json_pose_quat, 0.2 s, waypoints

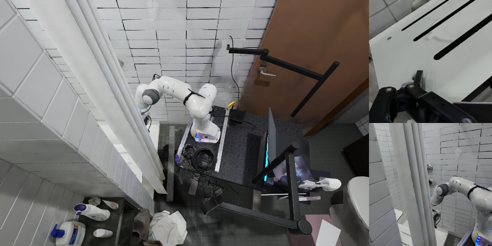R 538 165 -264, 10 83 -56, 91 -30 -29, 85. Camera -79 699 1120, 16 -55 -82, -96 -27 0
{"arm": {"position": [0.538, 0.165, -0.264], "rotation": [0.369, -0.752, -0.460, -0.293], "gripper": 0.085}}

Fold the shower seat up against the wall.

{"arm": {"position": [0.534, 0.182, -0.230], "rotation": [0.361, -0.724, -0.498, -0.312]}}
